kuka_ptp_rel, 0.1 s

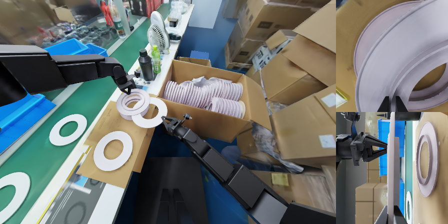R joints 4 14 41 -98 -98 4 7, 438 47 96, 66 75 0, 0 -1 -100, 4. L joints 76 -41 -101 73 79 -16 -67, 606 263 108, -1 0 -100, -78 -63 1, 6. Torso joints 40. Base. Camera 218 25 543, 50 0 -87, 0 -100 0

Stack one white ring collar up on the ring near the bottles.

R: PTP_REL {A1 1.76, A2 2.35, A3 -0.76, A4 -0.59, A5 -0.49, A6 1.79, A7 0.41}
R: GRIP(0.0)
L: PTP_REL {A1 -0.56, A2 0.04, A3 -0.07, A4 -2.60, A5 -0.90, A6 -1.13, A7 1.81}
L: GRIP(0.0)
